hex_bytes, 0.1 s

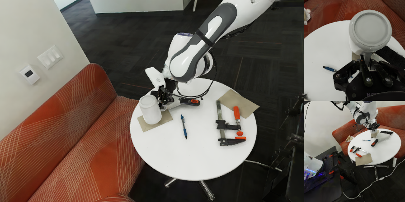R -74 616 542, -41 89 -19, -36 3 93, 14. Camera 703, -14 72 68, 98 19 0

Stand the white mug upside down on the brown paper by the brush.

7EB7FE8257FE7FD809FFF
